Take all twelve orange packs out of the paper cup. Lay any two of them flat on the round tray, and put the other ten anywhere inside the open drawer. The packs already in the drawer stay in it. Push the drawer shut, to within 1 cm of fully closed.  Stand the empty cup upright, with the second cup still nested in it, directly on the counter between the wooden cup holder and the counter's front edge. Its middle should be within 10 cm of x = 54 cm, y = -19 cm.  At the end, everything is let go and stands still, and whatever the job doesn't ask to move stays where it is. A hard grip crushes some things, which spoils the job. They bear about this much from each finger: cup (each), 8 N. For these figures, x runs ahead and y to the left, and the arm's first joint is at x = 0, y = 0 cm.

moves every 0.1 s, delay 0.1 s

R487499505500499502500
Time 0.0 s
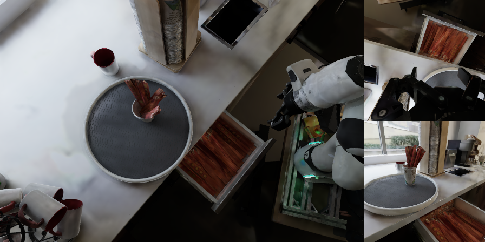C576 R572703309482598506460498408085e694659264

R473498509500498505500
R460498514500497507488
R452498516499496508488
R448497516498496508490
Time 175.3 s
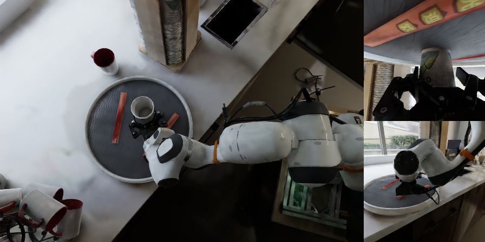C576 R461765326469547582407500464078e581668279

R501498499
R502499499
R502499500
R502493500
R502487500
R502480500
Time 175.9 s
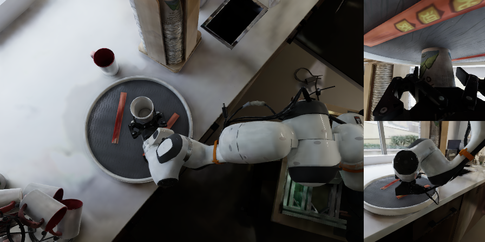C576 R461764326468547582407500464078e582668279

R503475500
R505469500
R506464500
R508465499
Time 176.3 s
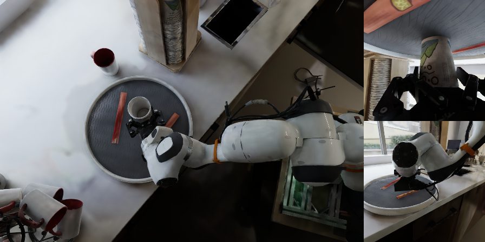C576 R459757326467546582407500463078e583666279

R510466499499503499500
R512478499499503498500
R513488499499503498500
R513497499499504498500
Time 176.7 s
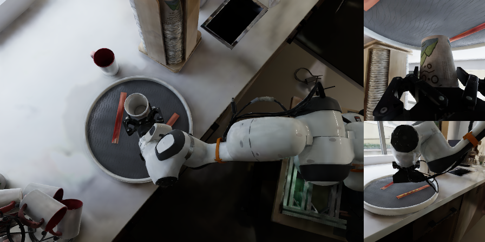C576 R458748326465546582408499461078e586663279

R514501500499504498500
R514501500499504498500
R513501500499504498500
R511500499499503499500
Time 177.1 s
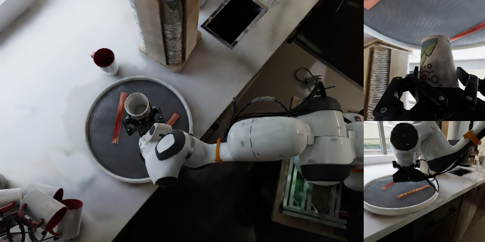C576 R459748326467546582407500463078e587662279

R508498499
R505498499
R503498499
R501499499
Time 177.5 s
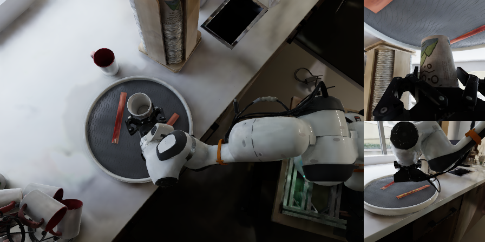C576 R461748326469547582407500465078e587661279

hold
hold
hold
hold
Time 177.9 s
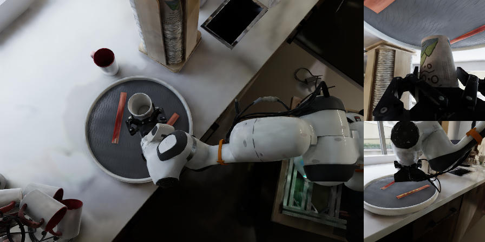C576 R462748326469548582407500464078e588661279

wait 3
R511500508
R524500516
R535500522
R542498525
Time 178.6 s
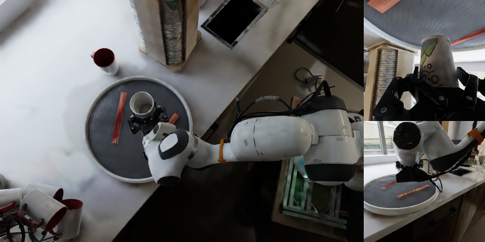C576 R465748328471547583406502466078e589660280

R538497522499498502500
R539497521499497502500
R540497521499496503500
R536498518499496503500
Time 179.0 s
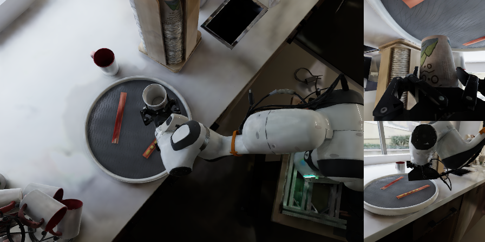C576 R478748337473547584405503468078e597654282

R538499519498496503500
R539499519498496503500
R535499518498496503500
R537499519499496502500
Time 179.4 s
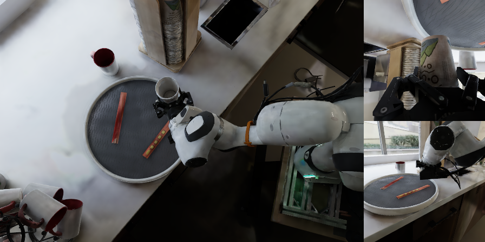C576 R488748343472547584405503467078e604650284

R538498519499497502500
R535498517498497503500
R535498517498496503500
R537498519498496503500
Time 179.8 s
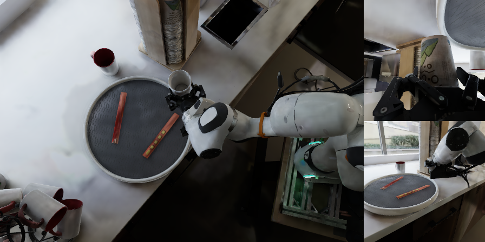C576 R501748351473547584405503468078e612646286

R534498517498496503500
R536498518498497503500
R537498518499497503500
R534498517499496502500
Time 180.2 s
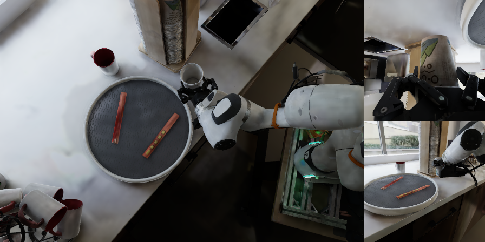C576 R512748358473547584405503468078e620643287

R534504517498496502500
R534510517498496502500
R526510512498497503500
R517519507498497503500
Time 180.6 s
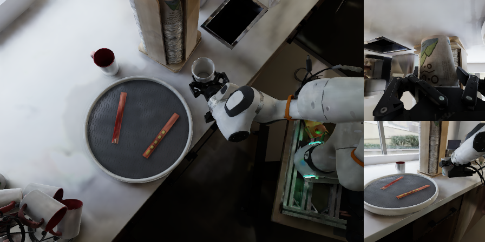C576 R523750364472547584406503467078e625642289

R508527503499497503500
R502534500499497502500
R498539501499497502500
R495537502499497501500
